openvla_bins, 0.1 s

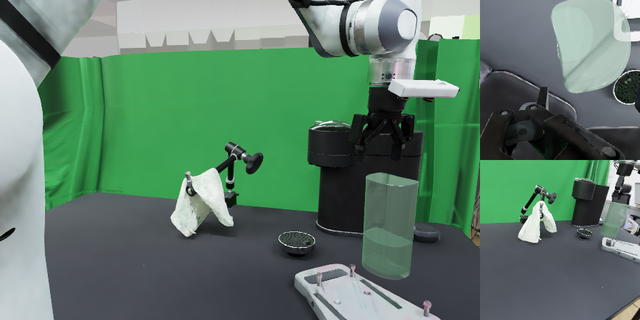R 308 3 708, -2 97 23, -95 5 -30, 83. Camera 388, 0 -98 -20

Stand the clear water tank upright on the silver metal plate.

128 129 129 128 127 128 255
